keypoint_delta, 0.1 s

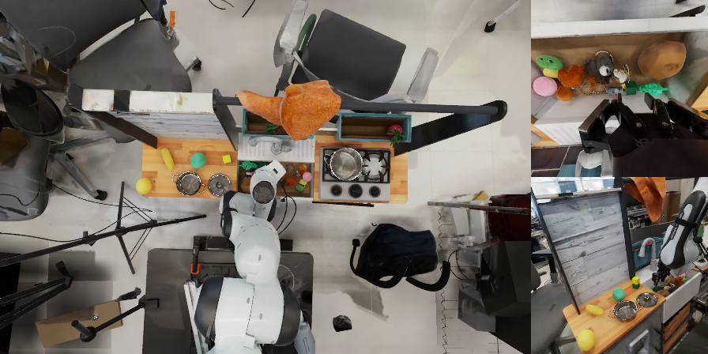R -1 1149 92, -1 96 28, -100 -3 6, 56. Camera 1123, 1 100 5, 100 -1 0

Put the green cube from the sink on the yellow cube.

R499506503484499500513500497
